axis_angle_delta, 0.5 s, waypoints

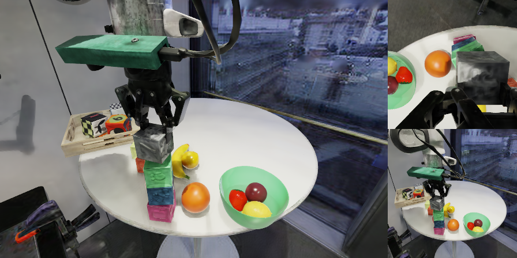R 413 -146 217, 0 0 -100, -42 91 1, 45. Camera 253 -419 400, 60 63 -48, 72 -69 -1

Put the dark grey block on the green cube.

position: 0.1 0.1 -1.4; rotation: -0.95 0.07 0.29 0.1; gripper: 0.4
